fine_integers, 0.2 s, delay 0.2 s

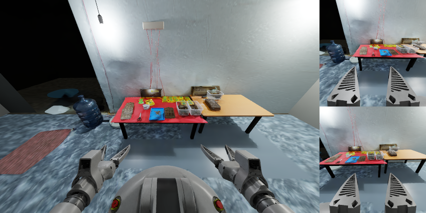R 333 -258 203, 92 0 -38, -1 -100 -2, 119. L 333 262 204, 92 0 -38, 0 -100 0, 118. Base. Camera 39 25 657, 84 1 -55, 1 -100 -1
33282,-25795,20316,-26038,225,-17413,11909,33297,26193,20402,26114,-51,17451,11850,0,0,0

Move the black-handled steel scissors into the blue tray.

33285,-25794,20339,-26034,224,-17418,11890,33291,26192,20407,26114,-51,17450,11850,2028,-15,56
